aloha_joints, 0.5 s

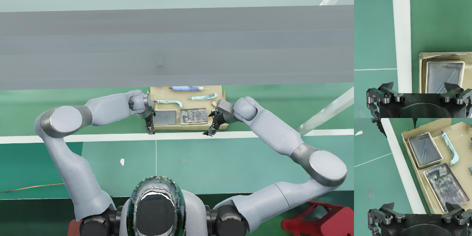R joints -123 -26 81 104 62 -34 -43, 446 -192 147, 9 46 -89, 94 -34 -7, 103. L joints 119 70 -65 -94 104 -27 -35, 474 73 85, 1 -18 -98, 100 0 1, 103. Camera 19 -48 1285, 38 0 -92, -1 -100 -1
[2.069, 1.214, -1.141, -1.641, 1.822, -0.464, -0.615, 1.00, -2.139, -0.453, 1.414, 1.821, 1.080, -0.596, -0.756, 1.00]

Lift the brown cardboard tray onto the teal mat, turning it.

[2.069, 1.214, -1.141, -1.641, 1.822, -0.464, -0.615, 1.00, -2.109, -0.901, 1.266, 1.706, 1.128, -0.597, -0.717, 1.00]
